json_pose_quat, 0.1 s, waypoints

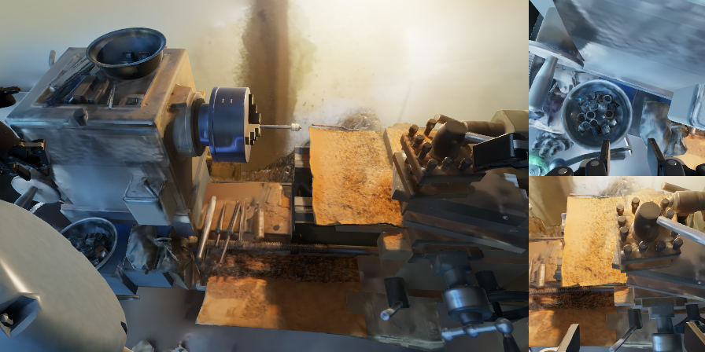R 383 -315 435, 50 -2 -87, -3 -100 0, 88. L 486 521 260, 23 5 -97, 31 -95 3, 36. Camera 89 -4 758, 63 5 -77, 6 -100 -2
{"right": {"position": [0.383, -0.315, 0.435], "rotation": [0.005, 0.966, -0.015, 0.257], "gripper": 0.088}, "left": {"position": [0.486, 0.521, 0.260], "rotation": [0.005, -0.981, -0.157, -0.116], "gripper": 0.036}}

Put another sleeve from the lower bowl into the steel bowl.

{"left": {"position": [0.466, 0.542, 0.144], "rotation": [0.001, -0.975, -0.206, -0.084]}}
